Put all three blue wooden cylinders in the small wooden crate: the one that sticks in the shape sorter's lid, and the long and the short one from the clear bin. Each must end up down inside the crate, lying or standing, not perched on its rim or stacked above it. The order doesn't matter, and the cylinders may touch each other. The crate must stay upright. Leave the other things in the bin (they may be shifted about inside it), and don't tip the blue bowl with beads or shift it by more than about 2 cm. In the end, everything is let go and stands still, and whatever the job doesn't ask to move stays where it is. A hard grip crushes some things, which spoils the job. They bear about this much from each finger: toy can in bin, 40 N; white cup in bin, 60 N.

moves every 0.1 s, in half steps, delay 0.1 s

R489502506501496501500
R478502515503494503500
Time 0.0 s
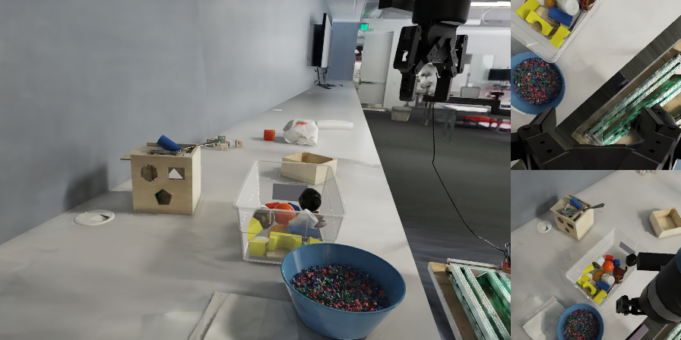C517 R567512389500600498584502553085

R445506537506484505494
R416508557509474511494
R381512581513462515488
R353514599516454518488
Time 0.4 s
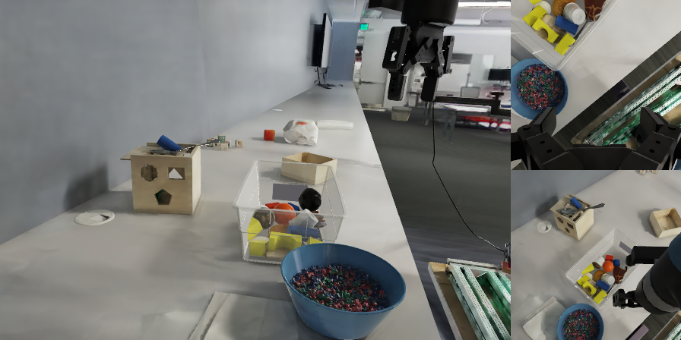C517 R562513393497600500581502558082

R334516612519448520487
R322516616521444522488
R315518621522442523487
R312518621522440523488
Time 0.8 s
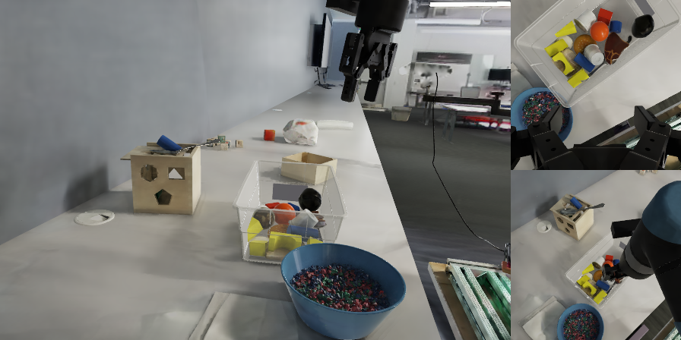C517 R540514408487599507565503576068

R311520623522440523487
R311520623522438523488
R311520623522438523487
R311520625521440524488
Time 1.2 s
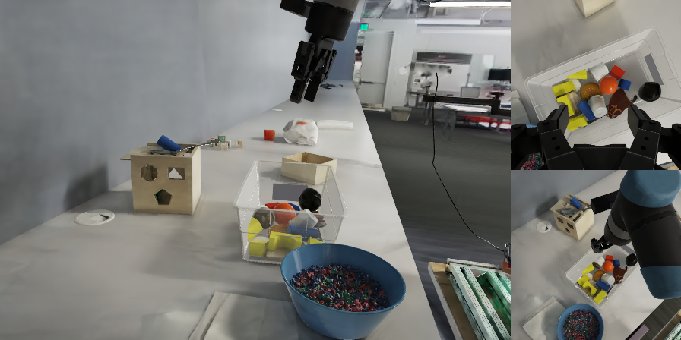C517 R521516420476596511547501589058

R311522625521442524487
R312524627520444523488
R314532625519450520487
R315538624518454519488
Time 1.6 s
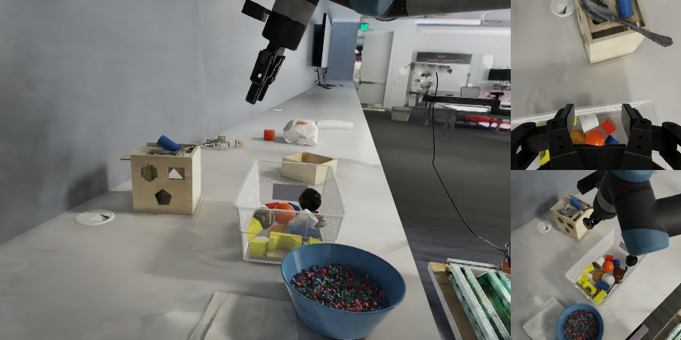C517 R498518435464592512524497597046

R316548622513462515493
R319556622513468512494
R333564613509476508500
R347568604506484505500
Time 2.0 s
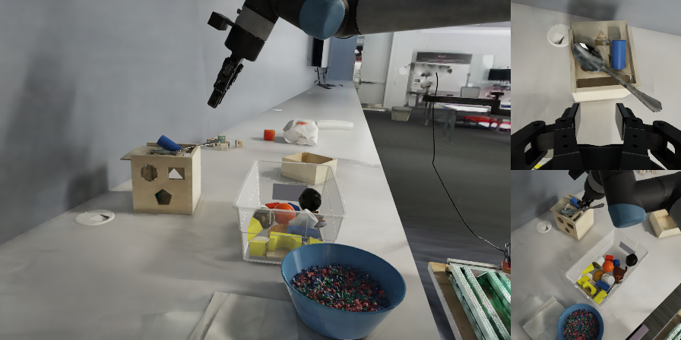C517 R475522450455589511507491599037

R378560581503490503500
R407550561
R440536537
R464526522
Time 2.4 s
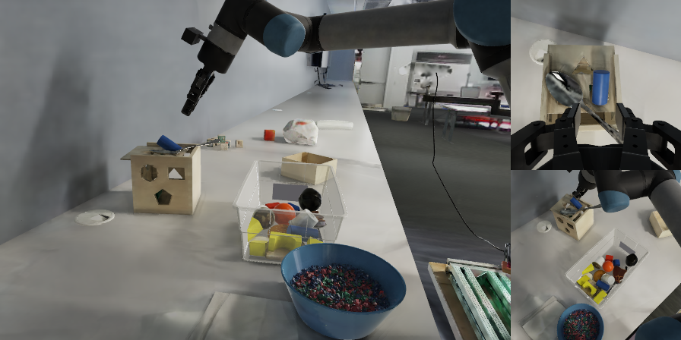C517 R460529461453588511502489599037

R481518509
R492512503
R496510499
R499508499
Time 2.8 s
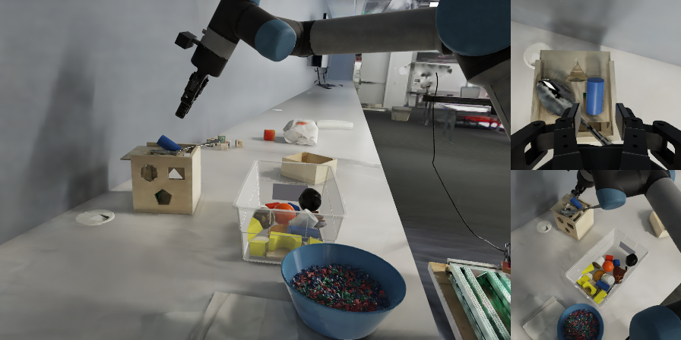C517 R457531463453587511502489599037

R500506497
hold
hold
hold
